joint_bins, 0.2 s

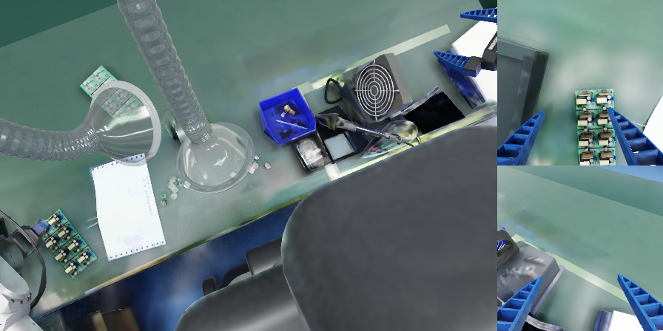R joints 11 -57 -16 -64 60 -61 -3, 333 -511 176, 70 40 -60, 51 -86 1, 102. L joints 1 33 27 -88 -146 -75 -81, 309 523 72, 33 10 -94, 29 -96 0, 85. Camera 135 55 950, 14 -6 -99, -39 -92 0

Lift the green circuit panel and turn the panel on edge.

128 128 128 128 128 128 128 255 134 125 127 118 127 126 124 211
